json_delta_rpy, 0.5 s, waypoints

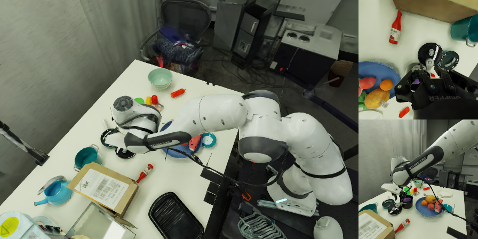R 767 142 116, 18 -2 -98, 96 21 17, 44. Camera 349 433 955, 25 -51 -83, -90 -44 0

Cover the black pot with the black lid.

{"arm": {"position": {"x": 9.4, "y": 38.5, "z": -4.0}, "rotation": {"roll": 0.2, "pitch": -5.9, "yaw": 1.9}}}
